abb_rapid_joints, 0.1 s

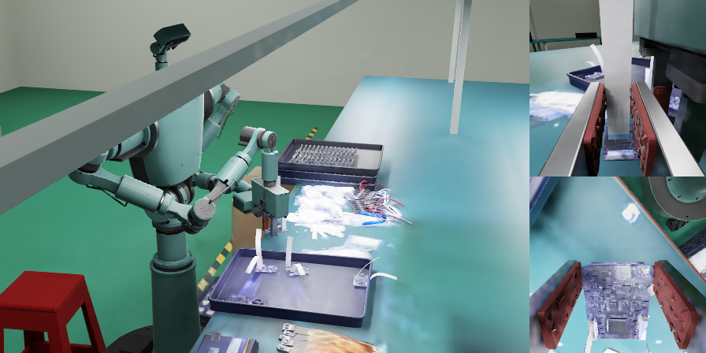R joints 152 -111 34 73 46 -119 24, 377 -74 62, 1 0 -100, -76 65 -1, 40. L joints -58 -110 147 -110 36 13 2, 381 -24 102, 76 -65 0, -65 -76 0, 13. Camera 942 -1678 852, -32 88 -34, 94 34 0
T_ROB_R: MoveAbsJ [152.0,-110.5,34.1,73.1,46.3,-118.7,23.9], vmax, fine, tool0;
T_ROB_R: g_MoveTo 40.4;
T_ROB_L: MoveAbsJ [-57.9,-109.6,147.1,-110.3,36.4,13.2,1.7], vmax, fine, tool0;
T_ROB_L: g_MoveTo 12.9;

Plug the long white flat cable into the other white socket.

T_ROB_R: MoveAbsJ [152.1,-110.9,34.1,73.2,46.3,-118.8,24.1], vmax, fine, tool0;
T_ROB_R: g_MoveTo 0.0;
T_ROB_L: MoveAbsJ [-57.9,-109.5,147.1,-110.2,36.6,13.2,1.8], vmax, fine, tool0;
T_ROB_L: g_MoveTo 10.1;
